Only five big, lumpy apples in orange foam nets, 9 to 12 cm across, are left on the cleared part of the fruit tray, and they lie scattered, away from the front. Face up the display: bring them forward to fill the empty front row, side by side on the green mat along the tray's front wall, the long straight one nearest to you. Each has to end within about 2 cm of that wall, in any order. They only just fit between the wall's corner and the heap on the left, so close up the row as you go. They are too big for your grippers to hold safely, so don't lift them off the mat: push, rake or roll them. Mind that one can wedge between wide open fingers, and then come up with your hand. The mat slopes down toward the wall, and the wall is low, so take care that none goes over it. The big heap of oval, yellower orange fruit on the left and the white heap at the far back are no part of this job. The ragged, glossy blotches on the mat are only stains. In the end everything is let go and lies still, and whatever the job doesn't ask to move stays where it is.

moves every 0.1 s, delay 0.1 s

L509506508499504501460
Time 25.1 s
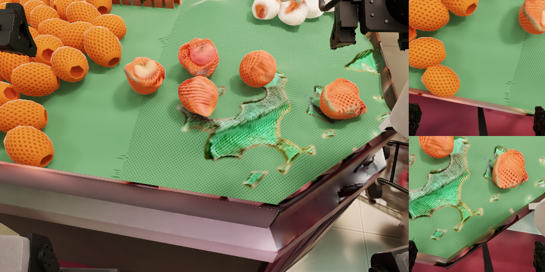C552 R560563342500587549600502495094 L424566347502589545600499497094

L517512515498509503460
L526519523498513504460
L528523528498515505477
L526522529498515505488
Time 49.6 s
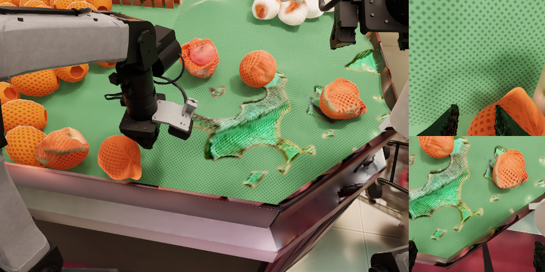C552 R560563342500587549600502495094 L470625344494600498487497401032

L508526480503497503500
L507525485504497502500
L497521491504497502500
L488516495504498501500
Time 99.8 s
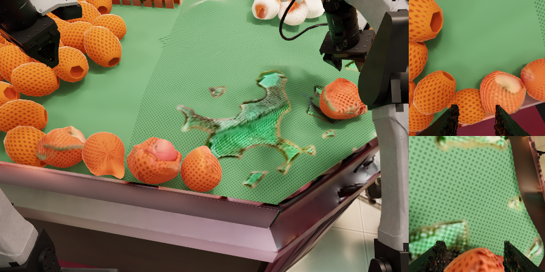C552 R593622399545589507577465446047 L426586367498599517578512439032

R507549486486500504500
R502539480485500505500
R496523474488503504500
R491517469489506504500
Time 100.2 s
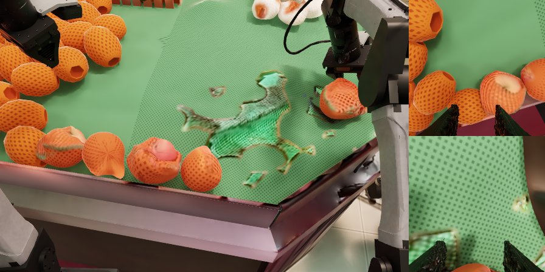C552 R597632396544590498577461449048 L426586367498599517578512439032

R489514459491513504500
R486505454494519504500
R481505443491524507500
R477506434488527509500
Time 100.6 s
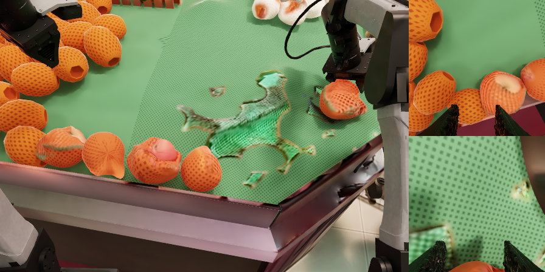C552 R596634391543590496571463439048 L426586367498599517578512439032

R472507431486527514500
R466508426483526518500
R466513432480519518500
R459517429477517523500
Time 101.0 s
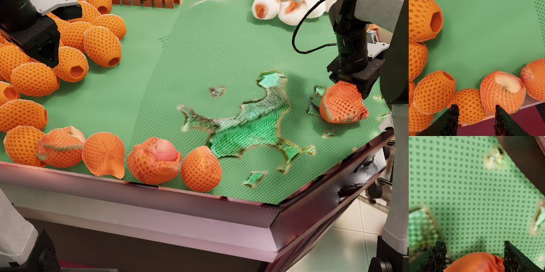C552 R596631385539592496558472423048 L426586367498599517578512439032

R461521435475512521500
R462521439475510520500
R463524442473506518500
R454525434472510524500
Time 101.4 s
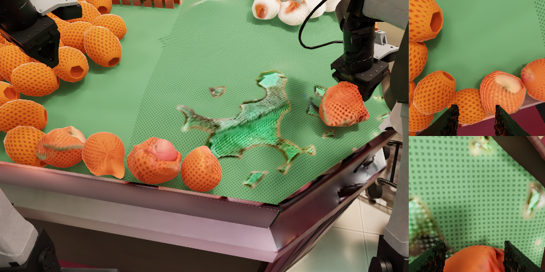C552 R595629382534594496551479417048 L426586367498599517578512439032

R454525434472509524500
R455524436472508523500
R456525439472506521500
R457527441471505520500
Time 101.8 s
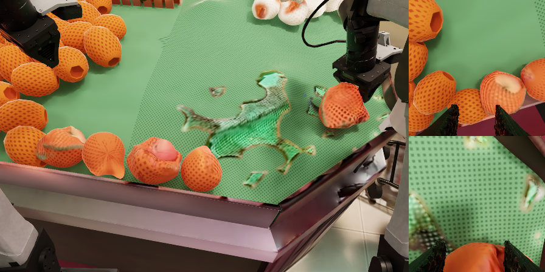C552 R594628381530595496549481415048 L426586367498599517578512439032

R457526441472505520500
R457527441472505520500
R457527441471505520500
R457527442472505520500
R458527442472505520500
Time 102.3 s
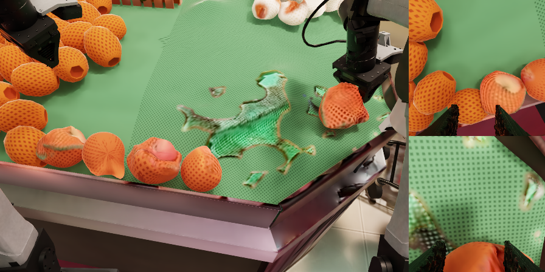C552 R594628380530595496549482415048 L426586367498599517578512439032

R458528441471504520500
R458527442472504520500
R458527442472504520500
R458527442472504520500
R500500500500500500500
hold
R498503497
R495504496498500502500
R494504495497500502500
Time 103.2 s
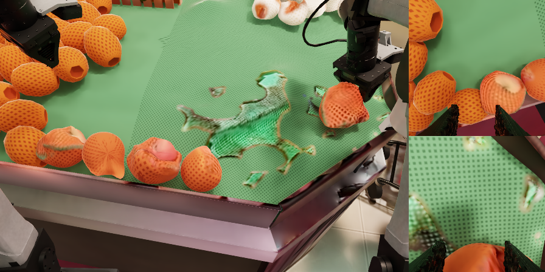C552 R594627381530595497548482414048 L426586367498599517578512439032

R495504495497500502500
R490499491498501503500
R485495487499503503500
R478489482501504503500
R472484477502506504500
R465482474504506505500
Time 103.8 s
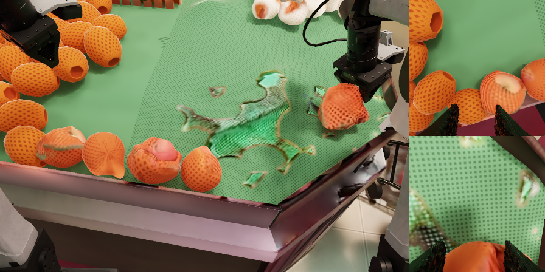C552 R593626379531595499547484413048 L426586367498599517578512439032

R462482473506507506500
R459486471507507507500
R454489469507506509500
R460496477505504509500
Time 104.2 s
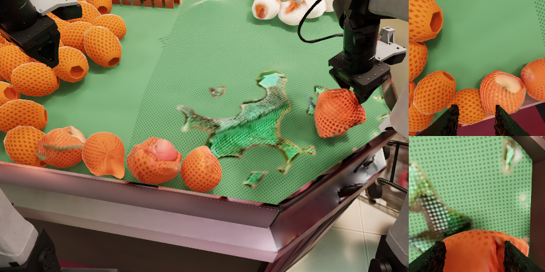C552 R586619372531595504543490410048 L426586367498599517578512439032

R459501478505503510500
R457505477506502511500
R462507481505501511500
R456511480504499511500
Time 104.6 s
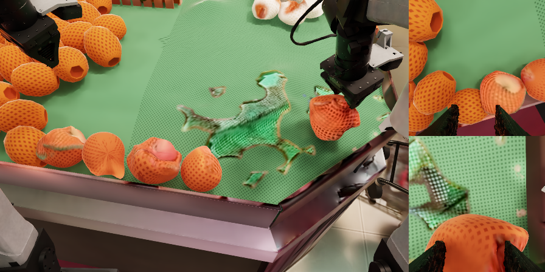C552 R577614364529595514542500409048 L426586367498599517578512439032

R454516480505498512500
R460517484504499511500
R459520484503498511500
R461523486503498510500
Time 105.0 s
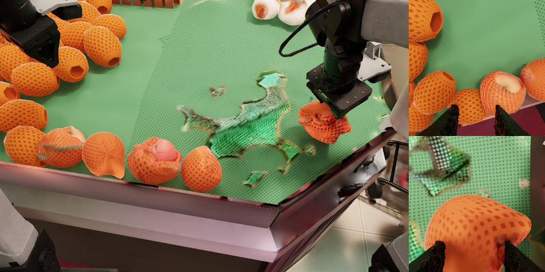C552 R567614357525595521546507412049 L426586367498599517578512439032

R469522489502499509500
R478507497501501508500
R490489507502503506500
R499475511503504502500
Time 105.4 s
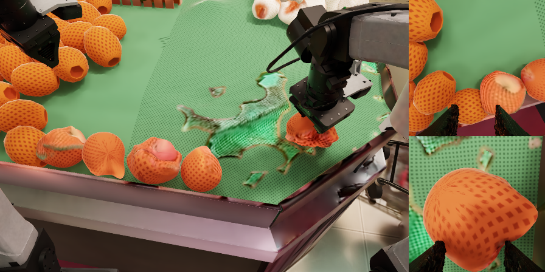C552 R557617351516597521550510414049 L426586367498599517578512439032

R501463512504504501500
R502470509503504500500
R504482504501504500500
R505492501500503499500
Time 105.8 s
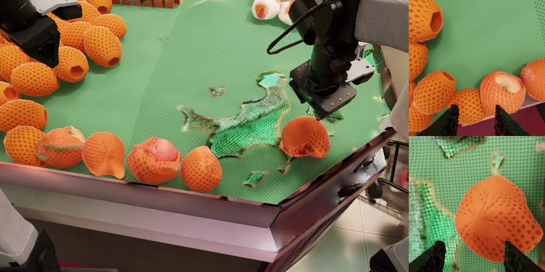C552 R556610354514596524550514414049 L426586367498599517578512439032

R504493503501503500500
R503493506502503500500
R503492506503503500500
R502493506503503500500
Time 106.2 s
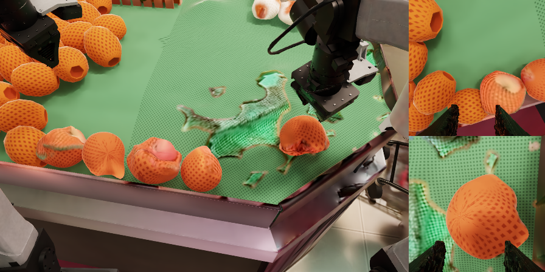C552 R557609353515597522549512414049 L426586367498599517578512439032

R502496504
R502497503
R502498502
R501499502
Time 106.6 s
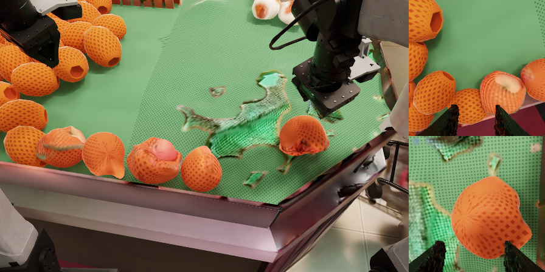C552 R557608353514596523547514413049 L426586367498599517578512439032

hold
hold
hold
R508508506495498501500
R515515511490497504500
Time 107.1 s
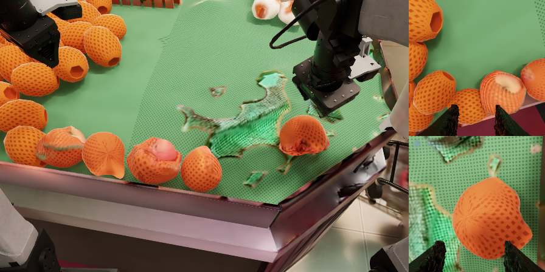C552 R557608354515596523546514413049 L426586367498599517578512439032

R522525516484495507500
R521533515480491510500
R512529508482489510500
R507530504482488512500
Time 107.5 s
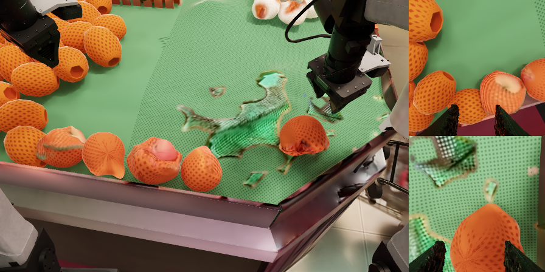C552 R567614361513599511544505410049 L426586367498599517578512439032

R505532502481487514500
R504530501482489513500
R503537496481489514500
R499540490480489515500
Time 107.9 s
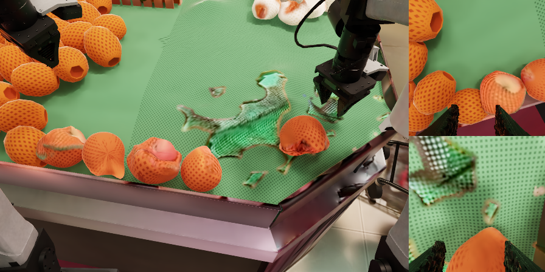C552 R573623365505600496549495413049 L426586367498599517578512439032

R495531490484491513500
R487525484486492512500
R478518478489493511500
R470511476492494511500
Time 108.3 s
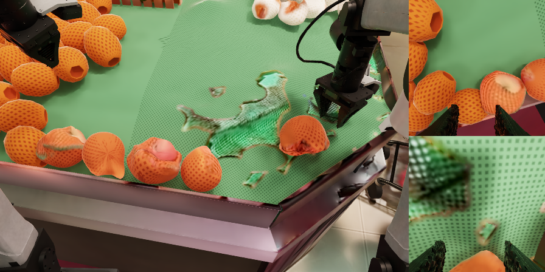C552 R575632364498599484554488417049 L426586367498599517578512439032

R467511471493494512500
R459507470495492516500
R454500475499491520500
R447494475499489522500
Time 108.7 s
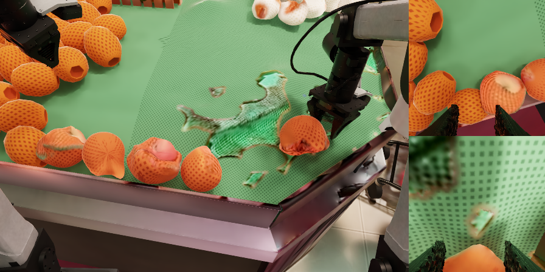C552 R570636359493598479557486419049 L426586367498599517578512439032

R437493469495487524500
R434493462491485522500
R434493457490486520500
R435494452489487518500
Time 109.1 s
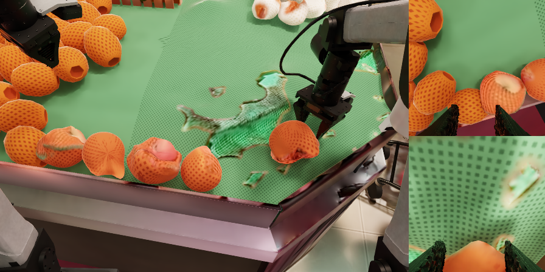C552 R561635358486597481565495424049 L426586367498599517578512439032

R435495447489488516500
R437497444488487515500
R443499445488487512500
R458497455489491510500
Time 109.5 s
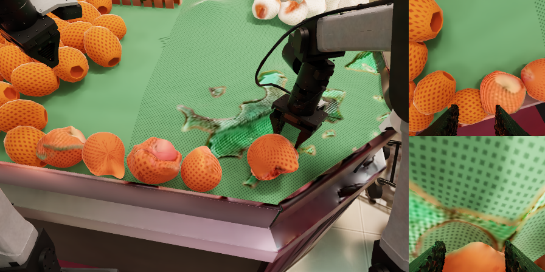C552 R544635349483596477577498436049 L426586367498599517578512439032

R468495459490492509500
R472495460490492508500
R477494463491494508500
R478494464491494507500
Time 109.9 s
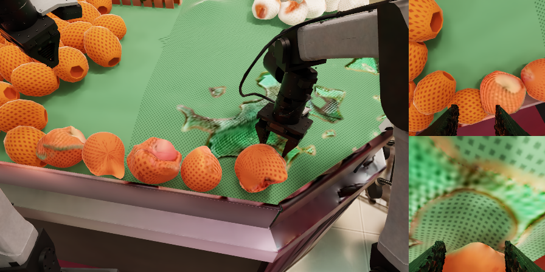C552 R537636345484595474582498443049 L426586367498599517578512439032

R482493465491494507500
R486493472491495507500
R490493477491496507500
R493492480491497507500
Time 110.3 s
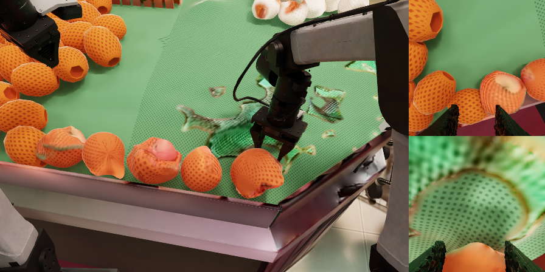C552 R535636343484595473584498446049 L426586367498599517578512439032

R495492483491497506500
R496491485491498506500
R496492487491498506500
R497494490492498506500
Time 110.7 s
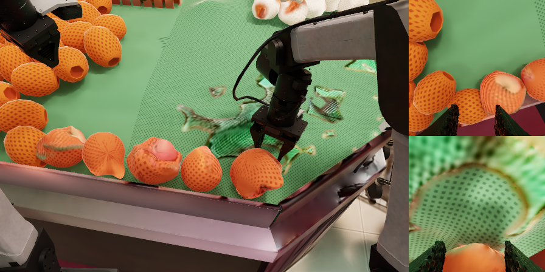C552 R535635342484595472585499447049 L426586367498599517578512439032

R497496489492498505500
R496499487492498505500
R496501484491498505500
R496502485492498504500
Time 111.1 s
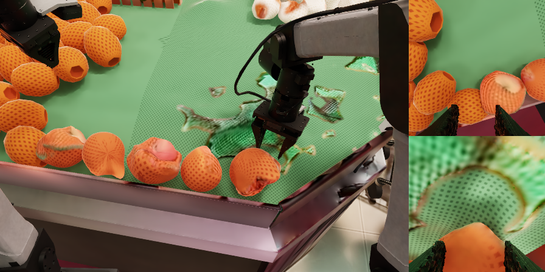C552 R535633344483595473585500447049 L426586367498599517578512439032

R495502485492498504500
R496502485492498504500
R496502485492498504500
R496501486493499503500
